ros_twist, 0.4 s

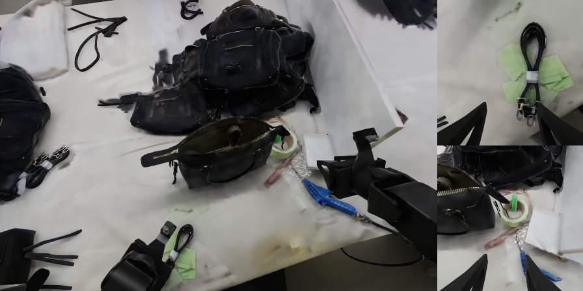R 421 -231 248, 72 20 -67, 27 -96 0, 44. L 210 191 114, 25 7 -97, -46 -87 -18, 59. Base. Camera 218 26 675, 49 2 -87, 3 -100 -1

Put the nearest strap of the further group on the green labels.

right_twist: {linear: {x: 0.000, y: 0.000, z: 0.000}, angular: {x: 0.00, y: 0.00, z: 0.00}}
right_gripper: {position: 0.044}
left_twist: {linear: {x: -0.007, y: -0.005, z: 0.007}, angular: {x: -0.03, y: 0.00, z: -0.01}}
left_gripper: {position: 0.060}
cmd_vel: {linear: {x: 0.000, y: 0.000}, angular: {z: 0.000}}
